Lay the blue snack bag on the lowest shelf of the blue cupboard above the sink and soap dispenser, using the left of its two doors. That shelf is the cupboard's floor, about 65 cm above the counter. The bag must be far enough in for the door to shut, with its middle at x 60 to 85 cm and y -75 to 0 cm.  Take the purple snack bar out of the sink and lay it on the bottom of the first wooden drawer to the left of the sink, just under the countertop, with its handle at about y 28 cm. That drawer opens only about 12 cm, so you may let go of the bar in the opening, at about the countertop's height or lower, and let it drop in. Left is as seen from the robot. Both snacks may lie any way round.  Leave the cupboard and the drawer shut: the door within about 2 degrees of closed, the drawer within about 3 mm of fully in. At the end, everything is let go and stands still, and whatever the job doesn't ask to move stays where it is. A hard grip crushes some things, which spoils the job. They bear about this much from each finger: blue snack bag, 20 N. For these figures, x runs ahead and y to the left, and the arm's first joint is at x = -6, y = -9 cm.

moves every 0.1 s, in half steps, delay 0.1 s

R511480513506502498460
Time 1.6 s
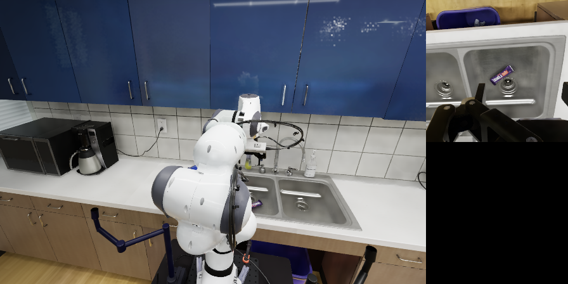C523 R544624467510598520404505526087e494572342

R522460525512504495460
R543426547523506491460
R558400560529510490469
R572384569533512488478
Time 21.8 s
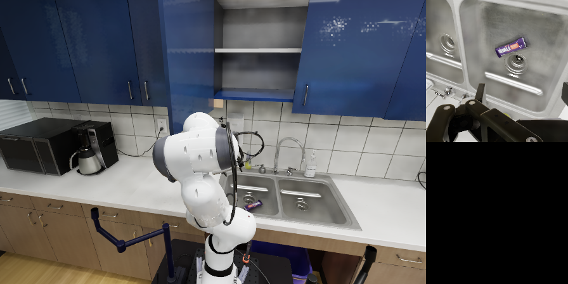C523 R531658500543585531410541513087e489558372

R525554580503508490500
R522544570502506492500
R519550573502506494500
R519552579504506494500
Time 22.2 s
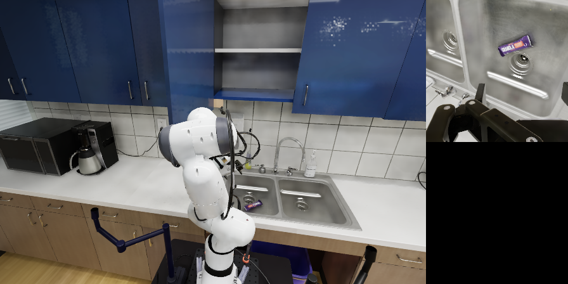C523 R533667507548582531413547513087e490556387

R521556585504506492500
R517546575504508496500
R515546579504508496500
R515546585504508494500
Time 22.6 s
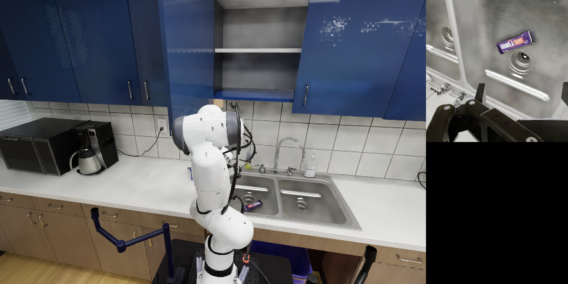C523 R533676514551580531414550513087e498555402

R512552595504506492500
R513542583504508494500
R505542586502506498500
R498540592502506498500
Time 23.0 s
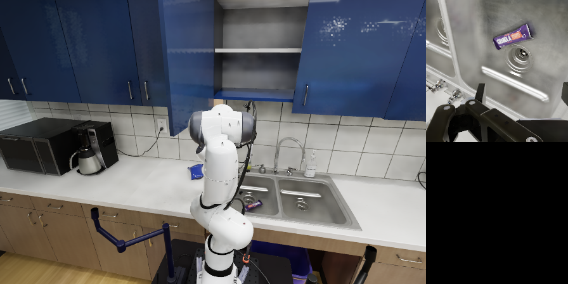C523 R532684522554578531416553512087e509557415

R490540600502504496500
R493532584502506496500
R485530585502504498500
R480524587500504500500
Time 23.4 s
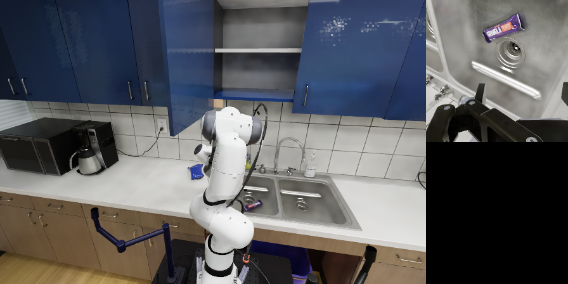C523 R527690532553579531416553510087e517562427

R474522593500502500500
R485516579
R481512579498500500500
R475508579496500502500
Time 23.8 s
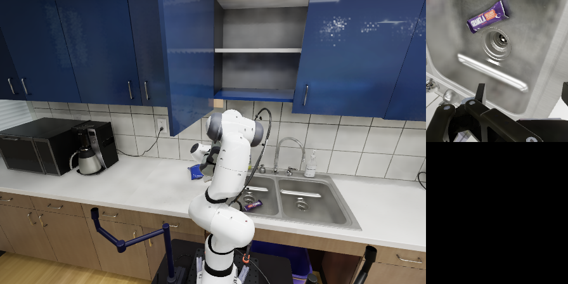C523 R519694541551580531414551508087e521568436

R469504584494498502500
R478502569494500502500
R472500566492500503500
R466496566492500505500
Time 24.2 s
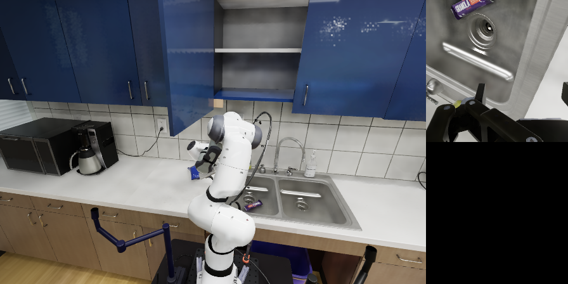C523 R511695550547582532413549504087e522573442

R458492569490498505500
R470492560492500503500
R466494560492500505500
R464496562490500507500
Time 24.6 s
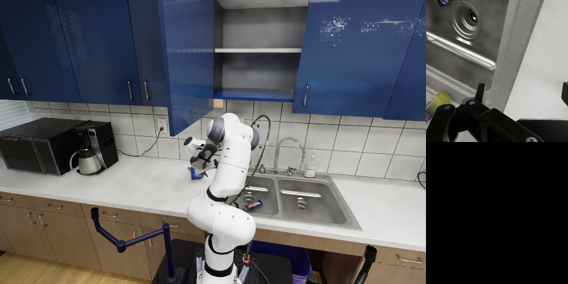C523 R501694558543585531411545499087e521577447

R456496567490500507500
R470496558492500505500
R466498560490500505500
R464498562490500507500
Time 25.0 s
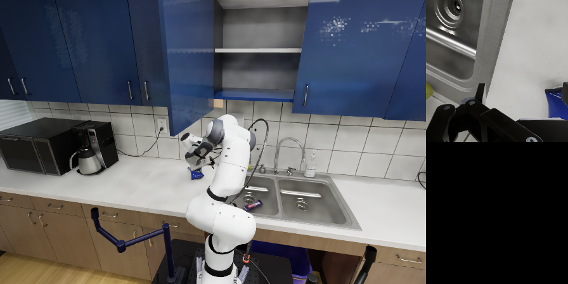C523 R491693564537588530409541494087e519582452

R456496567488500507500
R470498558490500505500
R466500560490500505500
R464502562490500507500
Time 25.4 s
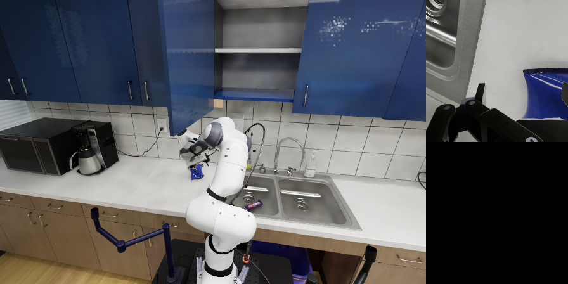C523 R481691571532590528407536490087e516587457

R460500566488500507500
R470500558490500505500
R475502555490500505500
R483504547490502505500
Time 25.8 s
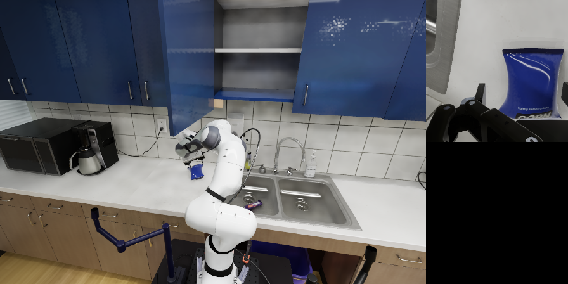C523 R472690578527593526406531485087e512594462

R489504543490502503500
R495504540492502503500
R500506534492504501500
R504506528494504502500
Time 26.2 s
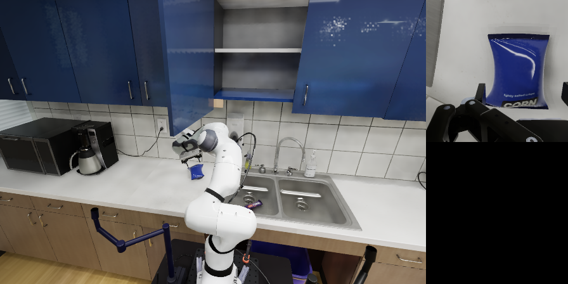C523 R466690583523594525406528482087e508599465

R508506525494504500500
R513506523494504500500
R515504521492504499500
R513504521492504499500
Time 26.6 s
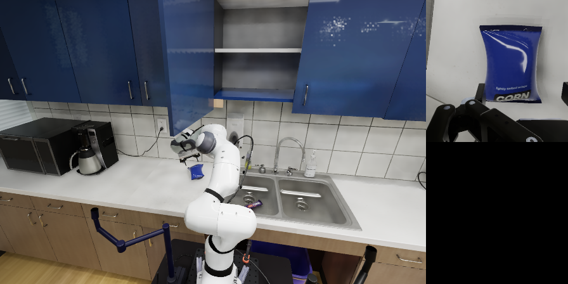C523 R462690585521595524405526481087e506602467

R517504517494506500500
R521506513494506498500
R525506510494506498500
R528506508494506496500
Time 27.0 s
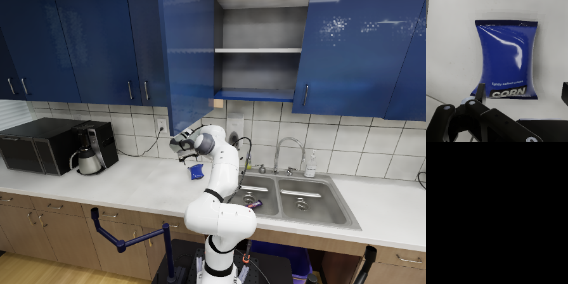C523 R461690587520595524405525480087e504605468

R530506508494506496500
R530504506496506496500
R526504508
R518504505
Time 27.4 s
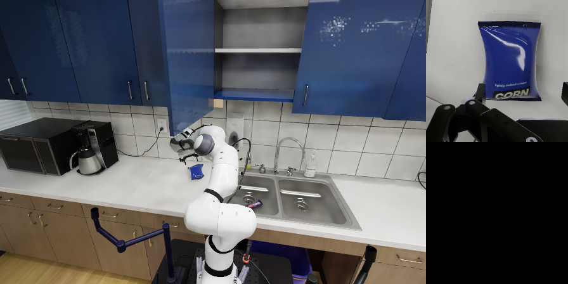C523 R462690587521595522405525481087e504606468

R510502503
hold
hold
hold
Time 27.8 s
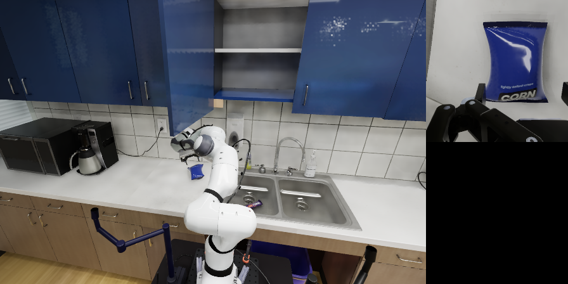C523 R464690588522595521405526482087e503607469

hold
hold
R504500498
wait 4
R504514500498500500500
R508530502
R514558507496500500500
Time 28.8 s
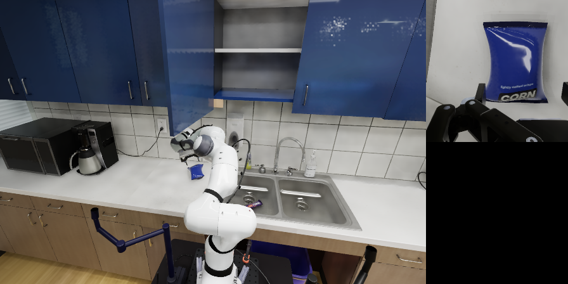C523 R464691588523595521405526482087e503607469

R513576511494500500500
R509584515
R499564518
R497554522
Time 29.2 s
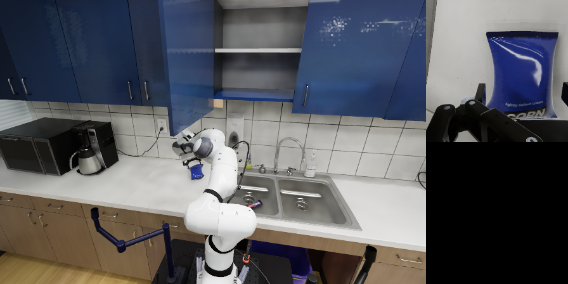C523 R468700587525595517405527483087e503611470

R497542522
R497536522
R497534522
R497532520
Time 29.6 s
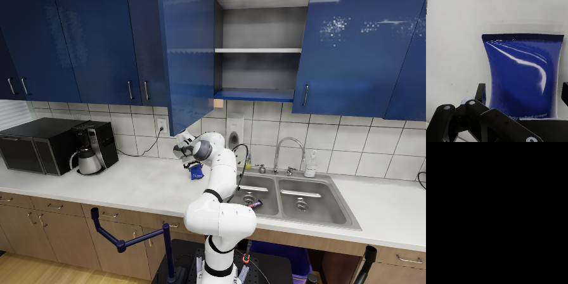C523 R469706588524596517405527483087e502615471

R497532520
R497530518
R497530518
R497528518
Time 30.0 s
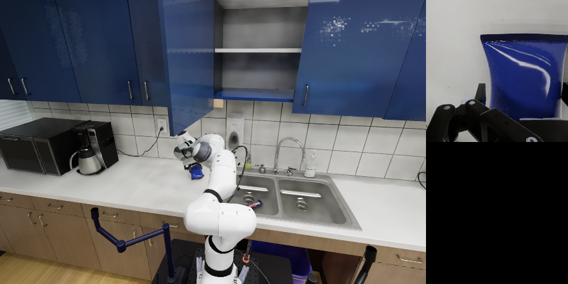C523 R470709589524596517405527483087e502617472

R495522516
R493518516
R493512514
R493510514
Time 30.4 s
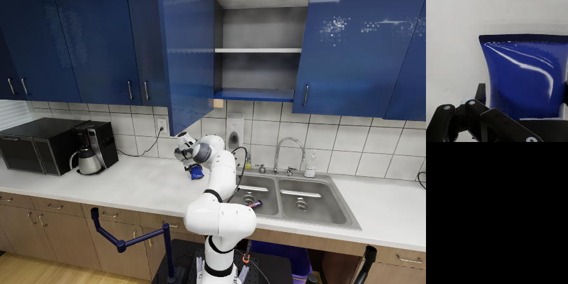C523 R470711590524596517405527483087e502619472

R493510514
R493510514
R495510512
R498508508
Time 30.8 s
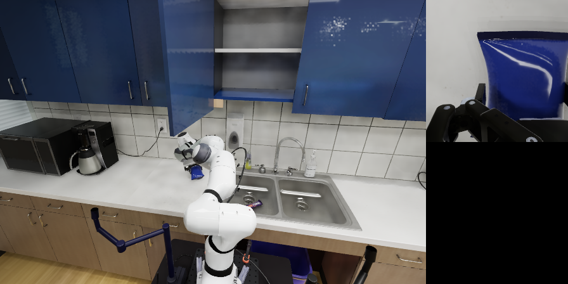C523 R469711590523596517405526482087e501620472

R500504506
hold
hold
hold
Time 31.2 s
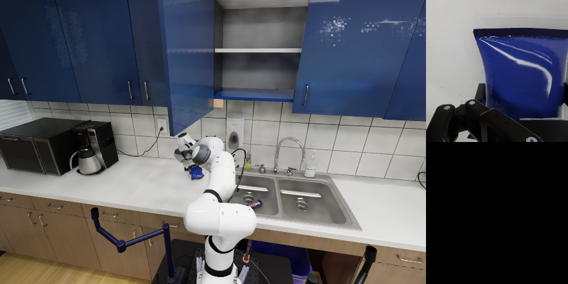C523 R469712591522596518405526482087e501621472

hold
hold
hold
hold
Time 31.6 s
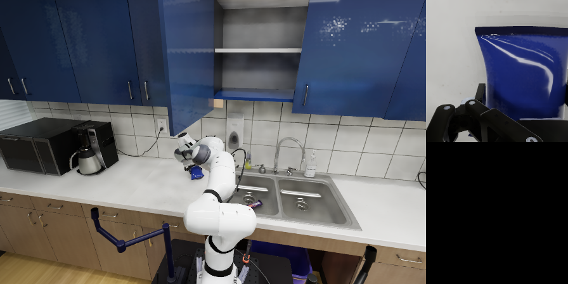C523 R469712592523596518405526482087e500621472

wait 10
R500500496498500500483
R500504496498500500483
R500504496498500500485
R500502498498500500495
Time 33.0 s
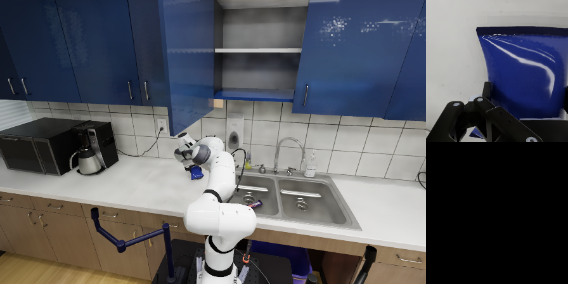C523 R469712592523596518405526482073e500621472

R500502498
R500502498
R500502498
hold
hold
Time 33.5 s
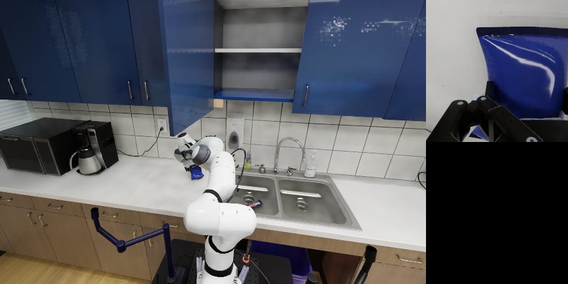C523 R469712591523596518405526482070e500621472

hold
hold
R504524506
R506528506
R505532508
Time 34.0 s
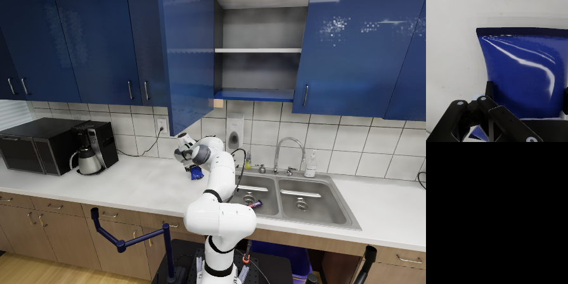C523 R469713591523596517405526481070e500621472

R505528508
R505524510
R505524510
R505522508
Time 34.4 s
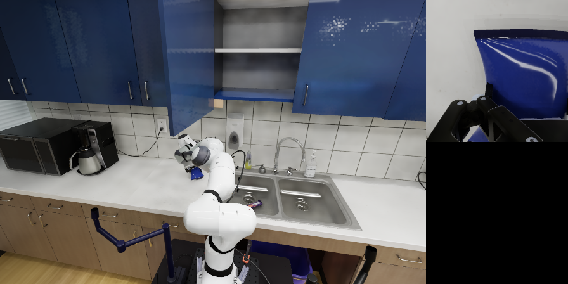C523 R470715591523596517405526481071e500623473

R505526508
R505528508
R505530508
R500500500
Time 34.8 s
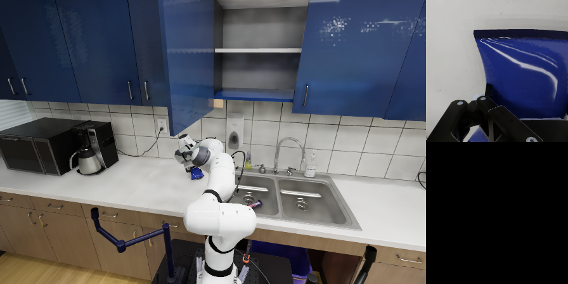C523 R470715592523596517405526481071e500624473

R500500500
hold
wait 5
R500484494
R503468488
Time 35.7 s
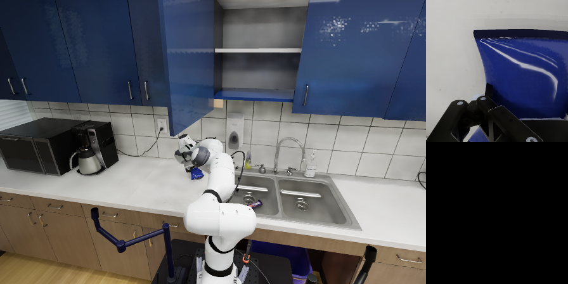C523 R470715592523596517405526481071e500624473

R508438468
R517408451
R528390432
R535382414
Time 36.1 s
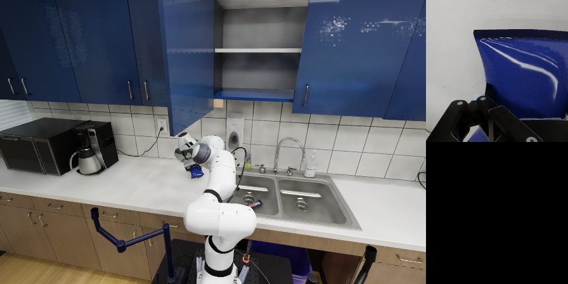C523 R470711590523596517405526480071e501619472

R527410424
R518444439
R505472458
R494488476
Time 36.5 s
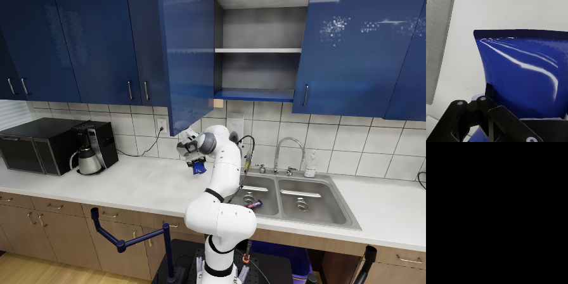C523 R475698582523596517406527481071e509602467

R489492485
R488486493
R492482498
R498482500
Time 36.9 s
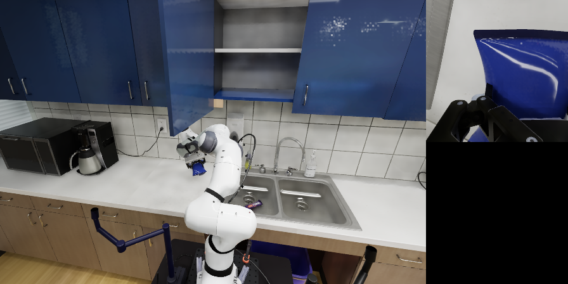C523 R474699580523596516405526481071e510600466

R500486502
R502494502
hold
R500506504
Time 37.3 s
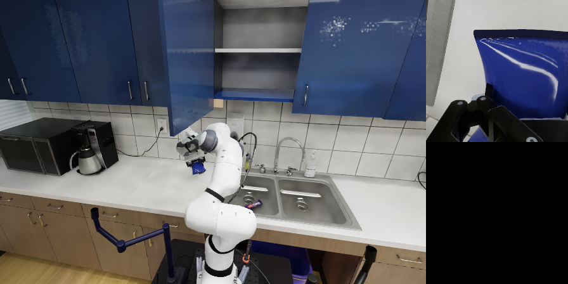C523 R474696579523596517405526482071e510598465

R500506504
R500504504
R500504506
R500504506
R500504504
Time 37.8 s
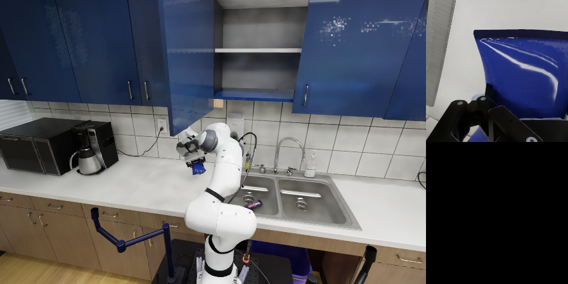C523 R474696579523596518405526482071e510598465

R500504504
R498504504
R498504504
R500504504
R500502504
R500500504
R500500504
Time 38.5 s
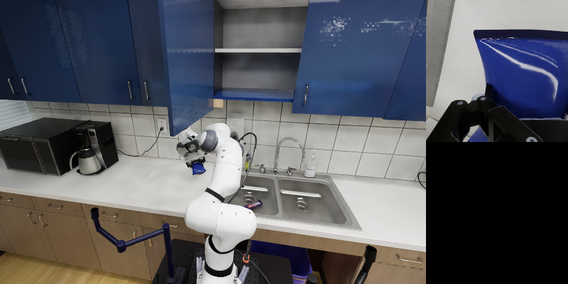C523 R474697579523596518405526481071e510599465

R500498504
hold
hold
hold
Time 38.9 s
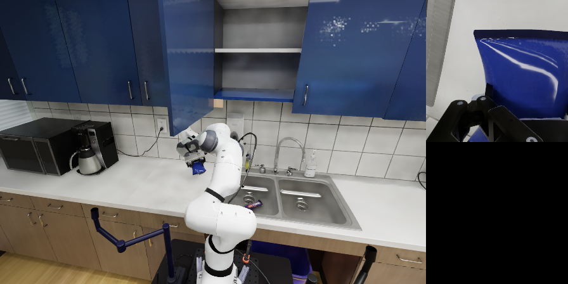C523 R474696580523596518405526482071e510599465

hold
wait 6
R523492485500496496500
R546482471502492494500
R567470456504488492500
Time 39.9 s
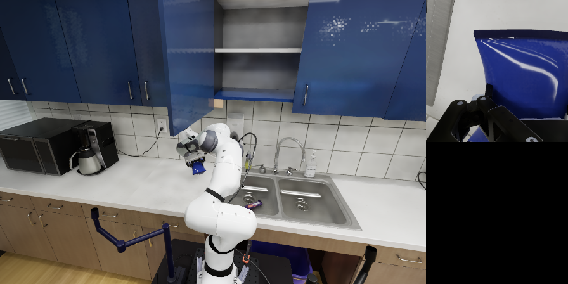C523 R474697580523596518405526482071e511598465

R584460441507484490500
R593450428507482488500
R573456430505484490500
R569458422505484488500
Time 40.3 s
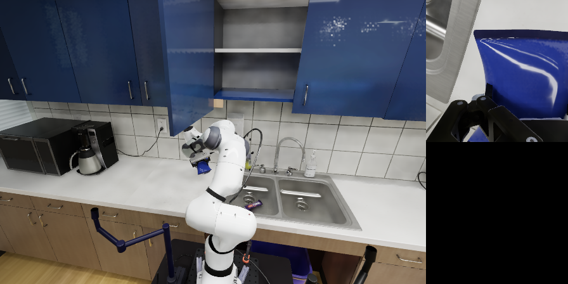C523 R485693577525594523407529478071e516592460

R567458420507482488500
R574458414507480486500
R563464424505484488500
R567462422505484488500
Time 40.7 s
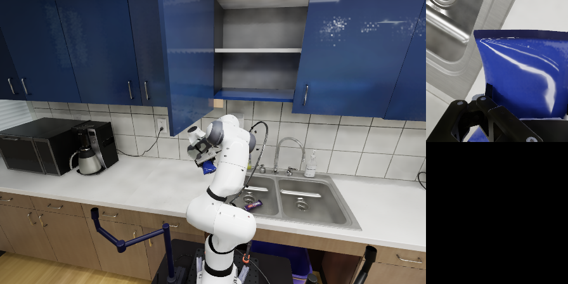C523 R494689571527592528410534474071e520582453

R569458422505484488500
R575456419507482488500
R563462428505484490500
R563458424505484488500
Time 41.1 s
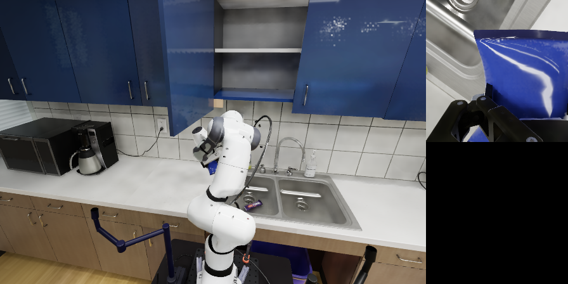C523 R503684565528590532413538470071e522574444

R563454422505484486500
R567448418507482484500
R557456429505486486500
R569442418507484484500
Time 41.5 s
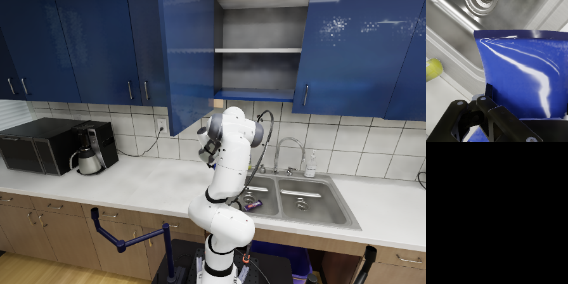C523 R512679559530588537416543466071e521568435

R580426409509482481500
R591404397511480477500
R595388388512480475500
R568414402507486478500
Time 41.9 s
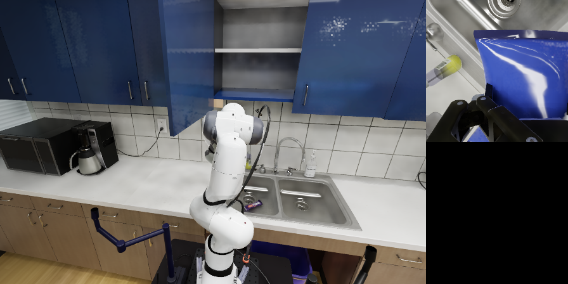C523 R523669553531584545422550461071e517561423

R560406404507488476500
R552400405507488476500
R552382405510488475500
R554364403512488473500
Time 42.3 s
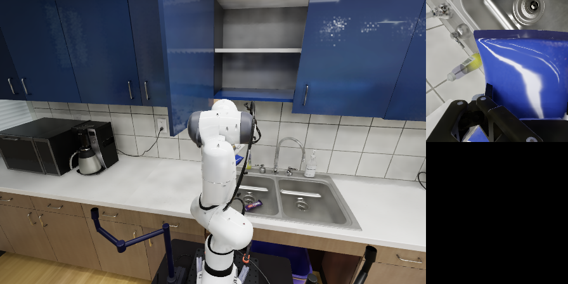C523 R532655544535578551430558458071e506556408

R544354405512490471500
R532352408512490471500
R523352413512490473500
R519356419510490475500
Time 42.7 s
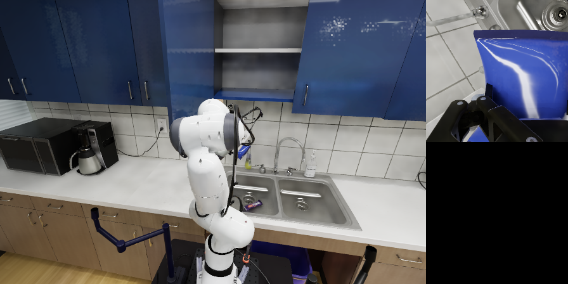C523 R540633536541569559441570459071e495555391

R521360425507490476500
R520364429505490478500
R518366437503490480500
R517366445501488482500
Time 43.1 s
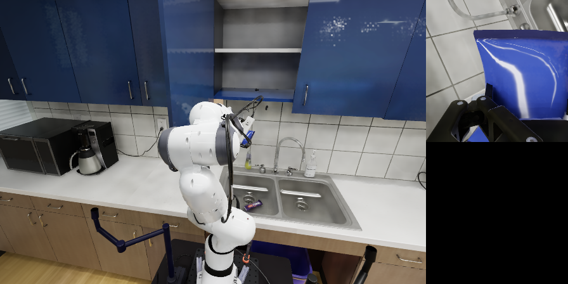C523 R543611530545561565451578461071e491557377

R515362457501486484500
R514360467499484486500
R513360477497482488500
R513362487497480488500
